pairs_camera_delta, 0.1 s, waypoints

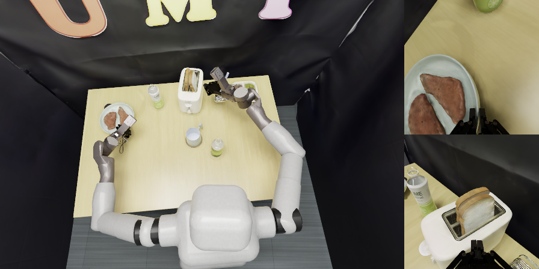R 16 -263 1182, -68 -36 64, 64 -72 27, 0. L -431 -39 1281, 8 -35 94, 73 65 18, 6. Camera 1234, -1 -35 -94

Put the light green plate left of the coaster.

R: position x=+0 y=+0 z=+0 rotation rx=+0.0 ry=-0.1 rz=+0.2 | L: position x=-1 y=-4 z=-5 rotation rx=+0.4 ry=+0.0 rz=-0.1 grip=-6
